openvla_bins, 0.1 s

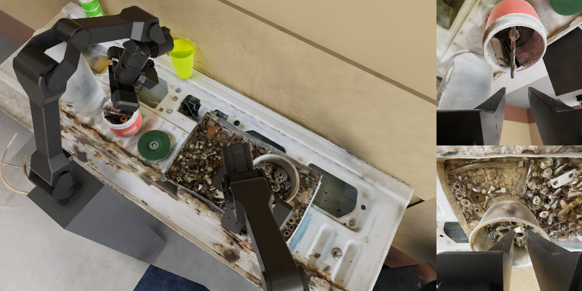R 90 119 799, 22 12 97, -81 -53 25, 11. L -284 -139 891, -55 48 69, 23 87 -43, 25. Camera 914, 0 -41 -91

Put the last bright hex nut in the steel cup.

144 126 143 126 125 129 0 128 128 128 128 128 128 77
